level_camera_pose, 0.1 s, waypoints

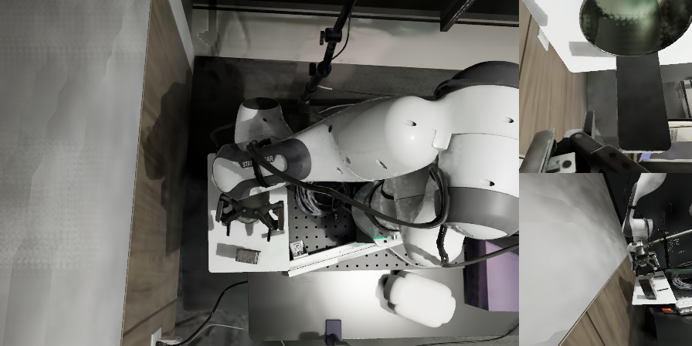R -24 1152 10, -7 70 -71, 99 -4 -14, 89. Camera 1312, 0 99 13, 100 0 0
R494788252493570429599496486089

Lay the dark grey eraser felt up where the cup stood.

R495788252492570429599496485088
